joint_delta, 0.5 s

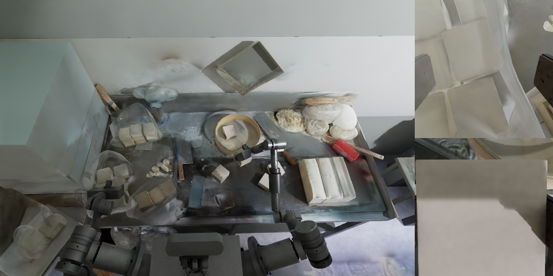R joints 130 -99 -68 -89 18 107 -18, 553 -262 134, 29 25 -93, 48 -87 -9, 76. L joints 94 111 -87 -136 6 95 -13, 365 454 148, 54 2 -84, 2 -100 -1, 78. Camera -99 -24 1400, 52 -2 -85, -2 -100 1

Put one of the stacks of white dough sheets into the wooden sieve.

R660513499744391383600498
